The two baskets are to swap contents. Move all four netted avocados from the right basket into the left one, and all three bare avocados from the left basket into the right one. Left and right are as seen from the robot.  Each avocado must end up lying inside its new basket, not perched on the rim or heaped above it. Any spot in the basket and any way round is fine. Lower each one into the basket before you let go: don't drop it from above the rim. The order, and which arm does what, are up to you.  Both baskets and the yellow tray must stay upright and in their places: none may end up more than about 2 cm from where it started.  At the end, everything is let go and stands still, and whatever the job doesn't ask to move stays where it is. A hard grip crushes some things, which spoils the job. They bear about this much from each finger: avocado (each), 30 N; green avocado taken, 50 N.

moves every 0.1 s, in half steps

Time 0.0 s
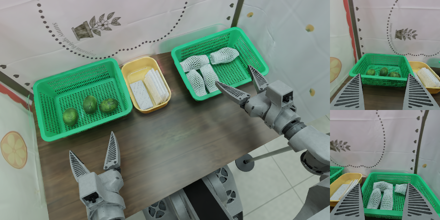C570 R556652340459534585590500544119e610605186 L442654283462537585591497542119e510600135

R476496495494490504495
R450492489489482508495
R431486492489478508492
R427488496488476507492
R425490500488476506492
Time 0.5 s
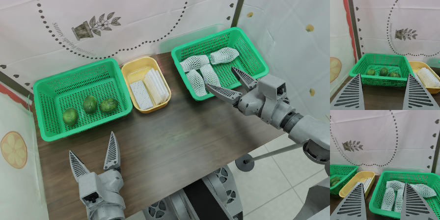C570 R543651337444540573582510557106e612616194 L442654283462537585591497542119e510600135

R422490501491476505492
R422490501491478505492
R423492503491478505492
R424492506492478503492e494586615
R427496510495480502492e490576619
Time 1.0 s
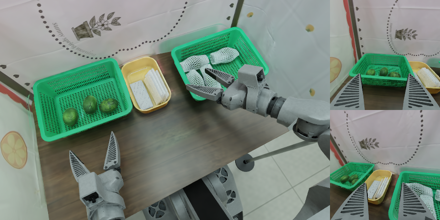C570 R524651336430544557569519570089e610637217 L442654283462537585591497542119e510600135

R429498510496480500492
R424500506493480501495
R424498506494480499500
R426500507496480498500e474534611
R428502508496482498500e481524606
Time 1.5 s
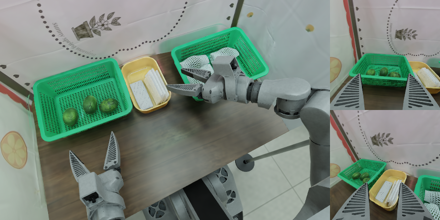C570 R506653336422547541556524579083e604649243 L442654283462537585591497542119e510600135

R429506509497482496500
R429506509498482495500
R431508509498482495500
R433510510499482493500
R431510509500482491500e490486610
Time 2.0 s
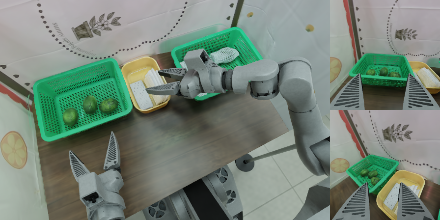C570 R487656335418552525543526586083e601650268 L442654283462537585591497542119e510600135

R434510513501482489500e483480609
R436508518502484490500
R433508515503484488500
R431512509502482486500e463462602
R434512513506482483500e460452607
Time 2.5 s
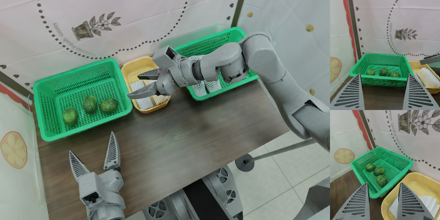C570 R470662334422561511531522592083e593643291 L442654283462537585591497542119e510600135

R435508520507482481500
R435508516508480479500
R434510513508480477500
R437510512510480474500
R439510511509480471500e413396589
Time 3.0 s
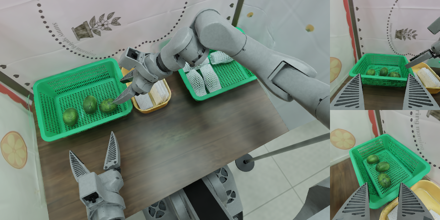C570 R455671332436577500516514598083e577628312 L442654283462537585591497542119e510600135

R461494517508488484500
R463486518510490485500
R465510499508486477500
R470500499505488485500
R475494506507490486500
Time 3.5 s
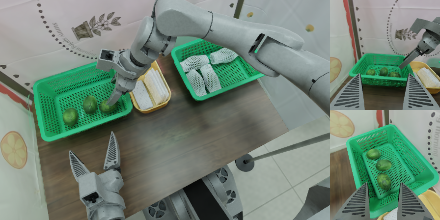C570 R448673332450587498508507599083e562611322 L442654283462537585591497542119e510600135

R479506501507490481500e443424517
R475500501506490483500e442420515
R476486509506494492500
R480490506506494492500
R487502498503494488500
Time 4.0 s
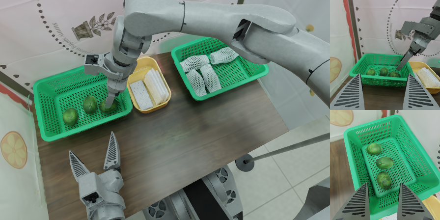C570 R445676332461592498502503600083e552599323 L442654283462537585591497542119e510600135

R487500498503494488500e465444499
R489500499504494491500e469444501
R481490507505494494500
R484494501504494491500
R488496501503496495500
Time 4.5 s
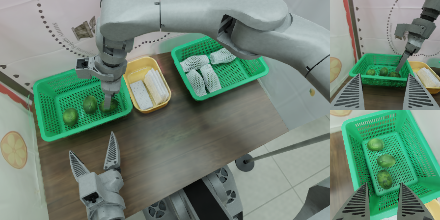C570 R443678331471596498497501600083e542589321 L442654283462537585591497542119e510600135

R491494500e489476499
R496498503e498482504
R494492508
R496494503
hold
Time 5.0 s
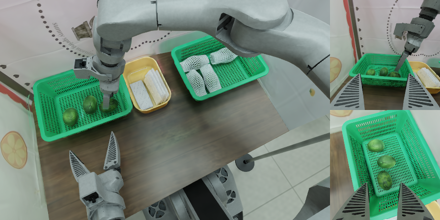C570 R443677331471596498496501600083e541586321 L442654283462537585591497542119e510600135

hold
hold
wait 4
R499510502
R497518501
R495524502500496500500
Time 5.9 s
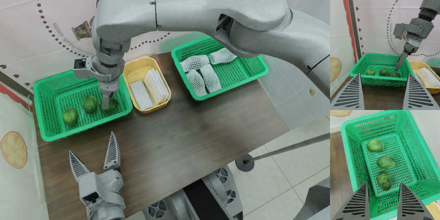C570 R442678331471596498496501600083e541586320 L442654283462537585591497542119e510600135

R495530497500494500500e498496499
R493534497502494501500e498498499
R486526502501492503500
R489534499499490502500
R490540502501490503500
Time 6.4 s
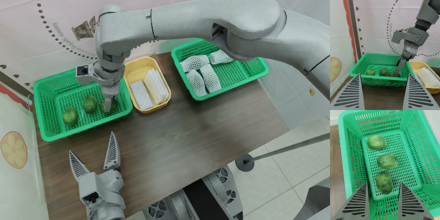C570 R441687331471595497489500599083e540588319 L442654283462537585591497542119e510600135

R490554498499494502500
R492564494
R491562491
R492560489
R494550493500498500495
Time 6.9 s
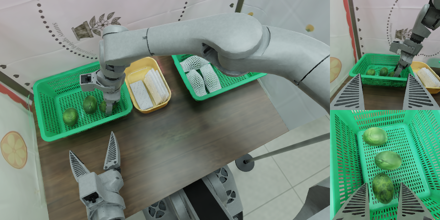C570 R438699331470595496487500599082e537594314 L442654283462537585591497542119e510600135

R497540492500498500495
R499524493500500500492
R501514494498500499492
R502508496498500499492
R501506498500500500492
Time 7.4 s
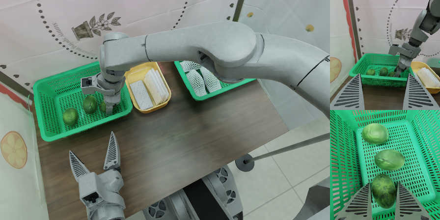C570 R438703331470595496487500599066e536597312 L442654283462537585591497542119e510600135

R504506497500500500492
R504506497500500500492
R504506497498500499495
R504506497498500499495
R505484498500500500506
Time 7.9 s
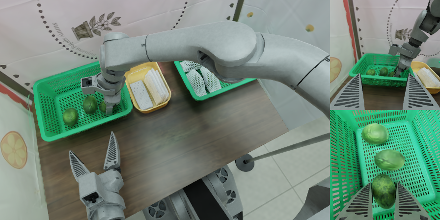C570 R438703331470595496487500599064e536597312 L442654283462537585591497542119e510600135

R505460498
R511426505
R515406516e524458538
R525400521e531456541
R535406523
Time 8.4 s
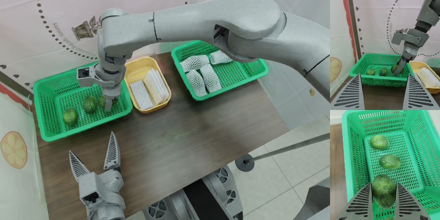C570 R442685330470595495486500599064e542588321 L442654283462537585591497542119e510600135

R538404523
R538402523
R525440518
R508474515
R500492504
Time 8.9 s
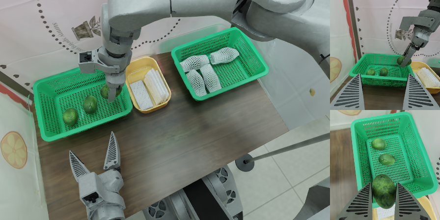C570 R448671333470595496486500599064e548581326 L442654283462537585591497542119e510600135

R498494504
R498494504
R498494504
R499496502
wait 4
R529500509
R558500517
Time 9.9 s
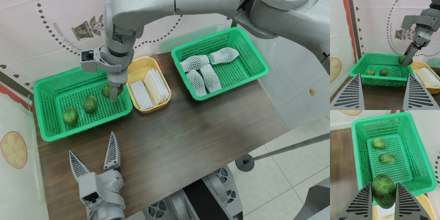C570 R449671333470595496486500599064e550580328 L442654283462537585591497542119e510600135

R546500515
R548502516500500496500e533474518
R559502515499496493500e542464520
R565494526502496496500
R565494526503496495500
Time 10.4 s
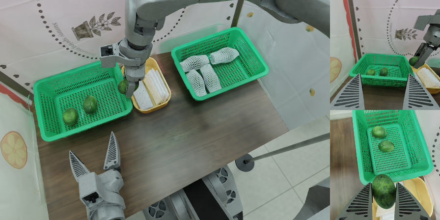C570 R465670337474596495484501599064e562575333 L442654283462537585591497542119e510600135

R574502526502496490500
R570502525502496490500
R572500525502494490500e538458509
R575500524502494487500e534454507
R563492526502494490500
